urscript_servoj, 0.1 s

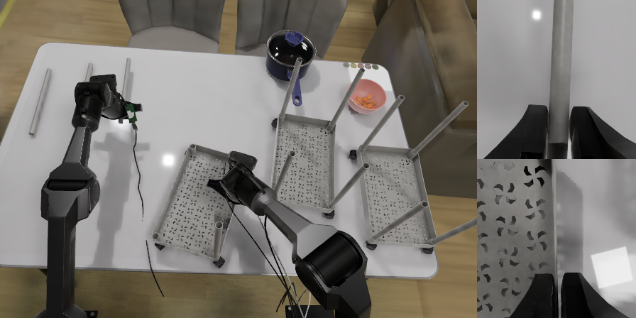R joints 37 115 -85 -15 51 64, 357 -50 61, 23 -5 -97, -23 -97 -1, 2. L joints 1 158 -150 -2 67 -8, 601 312 42, 41 -2 -91, 9 -99 6, 13. Camera -3 -2 919, 48 -4 -88, 5 -100 8
servoj([0.6503, 2.0118, -1.4893, -0.2593, 0.8834, 1.1219]) # right
rq_move(248) # right
servoj([0.0211, 2.7652, -2.6253, -0.0273, 1.1686, -0.1400]) # left
rq_move(218) # left

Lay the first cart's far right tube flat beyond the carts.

servoj([0.6519, 2.0313, -1.5054, -0.2586, 0.9182, 1.1154]) # right
rq_move(255) # right
servoj([0.0211, 2.7432, -2.6033, 0.0357, 1.1223, -0.1310]) # left
rq_move(255) # left
